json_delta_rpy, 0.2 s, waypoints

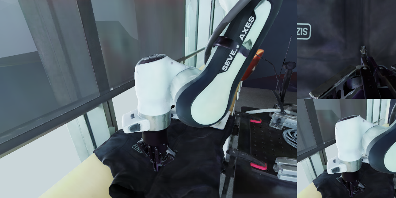R 538 302 49, 2 1 -100, -100 -2 -2, 8. Camera 341 578 444, 54 -73 -41, -82 -56 -9

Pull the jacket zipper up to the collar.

{"arm": {"position": {"x": -2.1, "y": 35.5, "z": -11.8}, "rotation": {"roll": -0.3, "pitch": 1.1, "yaw": 0.0}, "grip": 0.00}}
